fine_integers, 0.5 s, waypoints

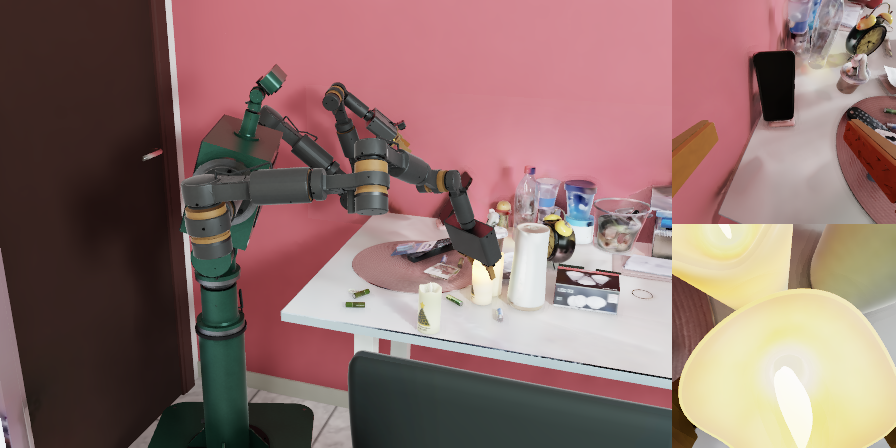R 701 -149 84, 35 22 -91, 54 -84 0, 52. L 539 398 266, 78 0 -62, -2 -100 -2, 72. Base. Camera 374 -1813 812, -2 94 -34, 100 3 0
70060,-14947,8353,-28380,-8416,-6177,5181,53857,39798,26612,-28237,320,-13606,7200,0,0,0

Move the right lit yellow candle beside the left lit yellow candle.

70045,-14992,8242,-28384,-8418,-6182,7200,53845,39811,26617,-28254,322,-13596,7200,0,0,-6
